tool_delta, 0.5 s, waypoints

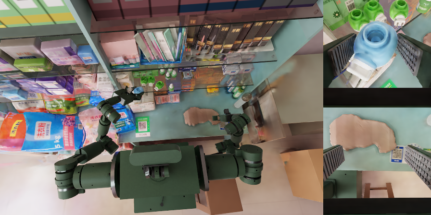R 386 1132 334, -3 95 31, 100 0 10, 85. L -171 1033 492, 41 71 57, 81 0 -58, 58. Camera 1397, -2 94 34, 100 2 0

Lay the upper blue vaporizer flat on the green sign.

L495530450482501518489
